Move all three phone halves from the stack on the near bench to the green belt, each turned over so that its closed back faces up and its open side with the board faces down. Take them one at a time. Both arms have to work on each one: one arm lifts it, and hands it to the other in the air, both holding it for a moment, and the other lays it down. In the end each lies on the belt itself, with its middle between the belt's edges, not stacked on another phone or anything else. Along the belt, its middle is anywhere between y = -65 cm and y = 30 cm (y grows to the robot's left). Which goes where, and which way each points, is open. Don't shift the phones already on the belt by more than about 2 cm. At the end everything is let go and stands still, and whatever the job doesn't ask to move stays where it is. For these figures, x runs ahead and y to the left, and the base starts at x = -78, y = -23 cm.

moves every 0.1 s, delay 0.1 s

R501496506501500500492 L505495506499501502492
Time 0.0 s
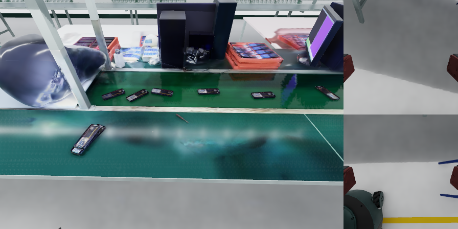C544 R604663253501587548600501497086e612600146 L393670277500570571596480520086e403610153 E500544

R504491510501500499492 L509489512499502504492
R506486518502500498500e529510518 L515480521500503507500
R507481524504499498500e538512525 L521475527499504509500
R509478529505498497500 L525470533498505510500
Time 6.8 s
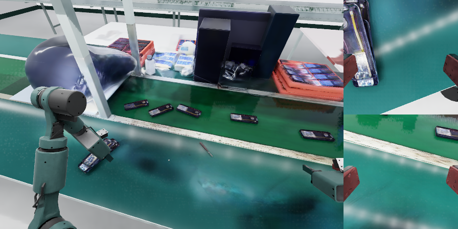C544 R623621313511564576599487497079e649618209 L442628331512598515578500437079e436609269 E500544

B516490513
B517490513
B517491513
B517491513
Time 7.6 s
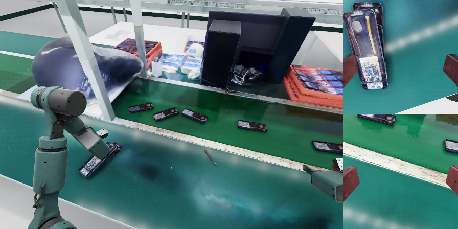C543 R616622316511564576599487497079e642619213 L436629335512598514577500437079e429610273 E500544

B516490513
B516490512
B516491513
B516491513
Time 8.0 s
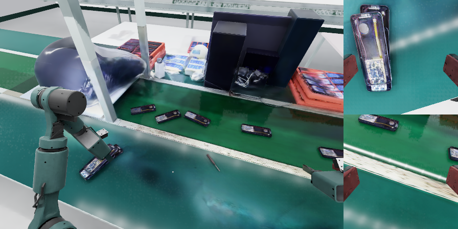C545 R621628314511564576599487497079e647625210 L440635332512598515578500437079e434616270 E500544

B516491513
B517491513
B517490512
B517490512
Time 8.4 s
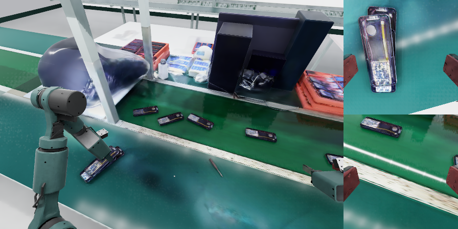C544 R619620316510564576599487498079e646616213 L438626333512598515578500438079e433608271 E500544

B516490512
B516490513
B516491512
B516491512
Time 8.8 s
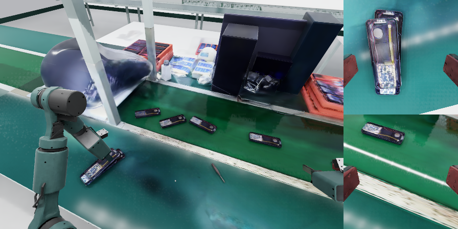C544 R623619315509564576599487499079e650616212 L442625331512598515578500438079e436607269 E500544

B516491513
B516491513
B516490513
B516490512
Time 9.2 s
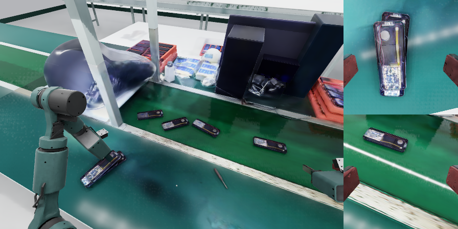C544 R621623315510564576599487498079e648620211 L440630331512598515578500438079e435611269 E500544

B516490512
B516490512
B516491512
B512493509
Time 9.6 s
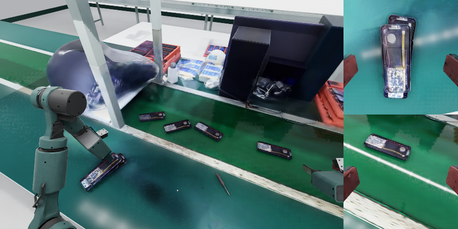C544 R618623316509564576599487499079e645619212 L437629332512598515578500438079e431611269 E500544

B508496506
hold
hold
hold
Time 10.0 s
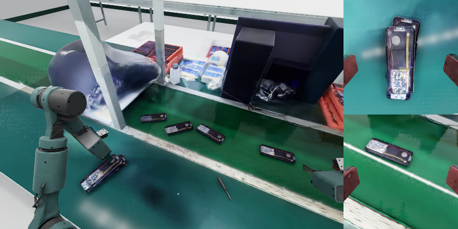C544 R621622316510564576599487498079e647619212 L440629333512598515578500437079e434610271 E500544

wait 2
R495499500499499504500 L499508498498500502500
R490499500498498507500 L498516497496500504500
R485498501497497509500 L498527496494500505500
R480497501497497511500 L498534496493500506500
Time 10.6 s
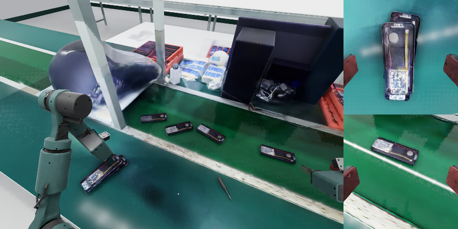C544 R618622315504567574600493500079e647619213 L440633332509599511577500436079e434611270 E500544

R478497501497497512500 L498529497494500505500
R478497501497497512500 L499521498495500504500
R483497501497498510500 L499514499498500502500
R487498500497498508500 L499509500
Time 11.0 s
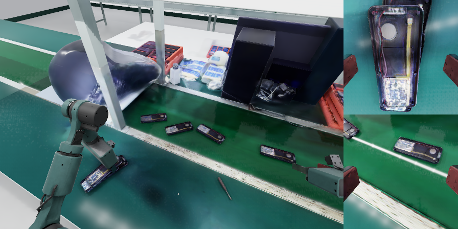C544 R609621316489569572599510505079e645621218 L440644331503600503577500436079e432613269 E500544

R493499500499499505500 L499505500
hold
hold
hold
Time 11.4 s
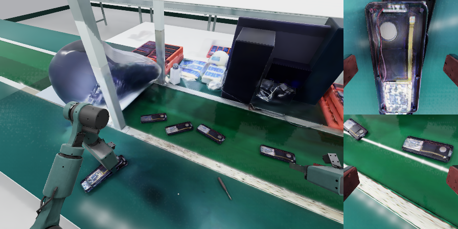C544 R607620316484569570598516506079e644621219 L440646331503600503577500436079e432614268 E500544

hold
L498505500498500501500
L496509501496499503500
L497510501498499502500
L499510500
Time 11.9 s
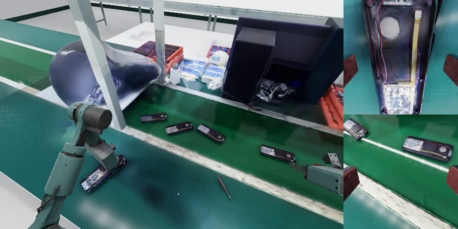C544 R607620316484569570598516506079e644621219 L439649331500600500578500437079e431614268 E500544

L500507499500500500460
L500502500500500500460
L500500500500500500460
L500500500500500500460
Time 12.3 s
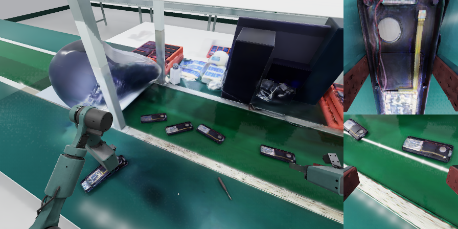C544 R607620316484569570598516506079e644621219 L438650331500600500578500437055e431615268 E500544

L500500500500500500460
L500500500500500500460
R494499500 L501494500
R487498500 L501487500
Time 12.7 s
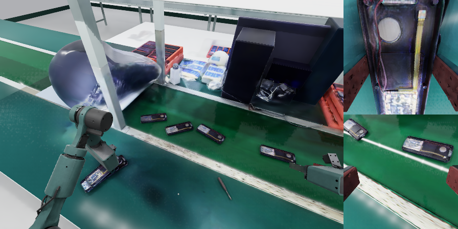C544 R607621316485569570598516505079e644621220 L438650331500600500578500437055e431614268 E500544

R478497500498498505500 L505479500499497494490
R472495499497497510500 L510473500498495488490
R466494500496496514500 L517469501498493483490
R462494500495496516500 L522468501498491480490
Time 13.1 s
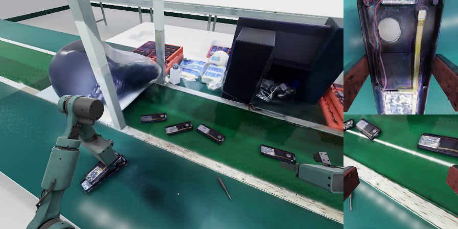C544 R596619316475569568596527508079e640623225 L441641331511599498581490442055e433610271 E500544

R462494500495496517500 L527470500497490480490
R462494499495495517500 L531472500497490480490
R462494499495495518500 L534475501498491479490
R462494500495496518500 L535478501498491479490
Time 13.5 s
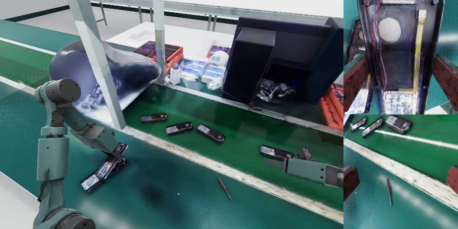C544 R580617316454565560586551511079e633626230 L453629331540591497581463455055e440603273 E500544

R462494500495496518500 L536480500497490480490
R461493500495495518500 L536481500497490480490
R461494500495495517500 L537483500497491479490e515498488
R462494500495496517500 L537485500497491479490e514501486
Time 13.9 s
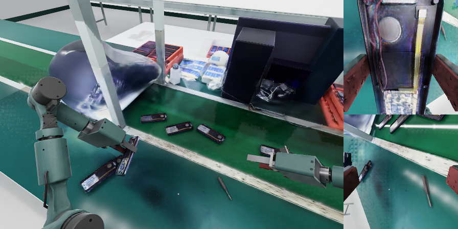C544 R564614316434554552568572512079e624630231 L468621331566575502572437469055e449599270 E500544

R462494500495496518500 L537487500496491479490
R462494500495495518500 L537487500496490479490
R462495501495495518500 L538488500496491479490
R462495502495495518500 L538490500495491479490e515504477
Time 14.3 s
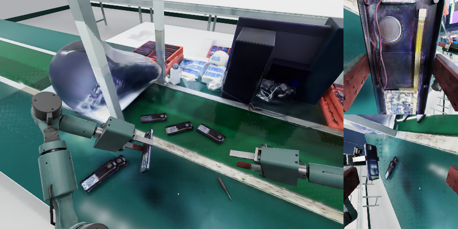C544 R548611317419538544546588510079e614633231 L483615331585552509552417483055e456599263 E500544

R478497501497497510500e481504498 L522494500497495488490e503511485
R478497501497498510500 L521496499498496488490
R483497501498498507500e487502498 L515497501499496490490e504506488
R495499500e497500500 L505500499499499497490e496510494
